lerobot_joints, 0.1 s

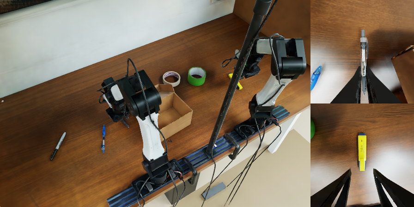R joints -29 79 42 -40 -4 -18, 233 -366 69, 24 -4 -97, -20 -98 -1, 49. L joints 1 104 54 -25 5 -8, 352 242 16, 25 -8 -96, 14 -98 12, 10. Camera -395 496 1045, 55 -32 -77, -50 -86 0
{"right_j1.pos": -28.8, "right_j2.pos": 79.3, "right_j3.pos": 42.3, "right_j4.pos": -39.9, "right_j5.pos": -4.2, "right_j6.pos": -18.5, "right_grip.pos": 53, "left_j1.pos": 0.8, "left_j2.pos": 104.2, "left_j3.pos": 54.2, "left_j4.pos": -25.1, "left_j5.pos": 4.6, "left_j6.pos": -7.6, "left_grip.pos": 11}

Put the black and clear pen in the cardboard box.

{"right_j1.pos": -28.8, "right_j2.pos": 79.3, "right_j3.pos": 42.3, "right_j4.pos": -39.9, "right_j5.pos": -4.2, "right_j6.pos": -18.5, "right_grip.pos": 52, "left_j1.pos": 1.1, "left_j2.pos": 100.8, "left_j3.pos": 58.4, "left_j4.pos": -33.1, "left_j5.pos": 5.4, "left_j6.pos": -4.3, "left_grip.pos": 0}
